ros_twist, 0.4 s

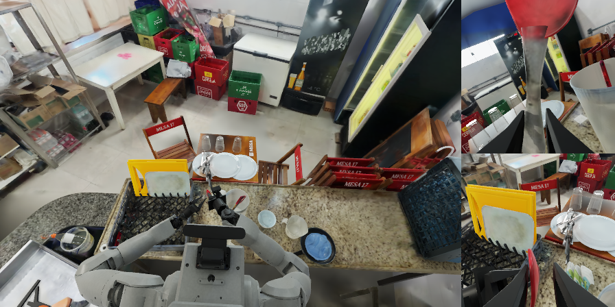R 511 70 398, 79 51 -35, 50 -86 -12, 25. L 537 123 286, 71 -68 19, -56 -70 -43, 21. Camera -52 -39 1439, 64 1 -77, 5 -100 3

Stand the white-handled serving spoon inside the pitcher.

right_twist: {linear: {x: 0.003, y: 0.000, z: 0.004}, angular: {x: 0.01, y: 0.00, z: -0.02}}
right_gripper: {position: 0.000}
left_twist: {linear: {x: 0.001, y: 0.003, z: -0.008}, angular: {x: -0.02, y: 0.00, z: 0.01}}
left_gripper: {position: 0.046}
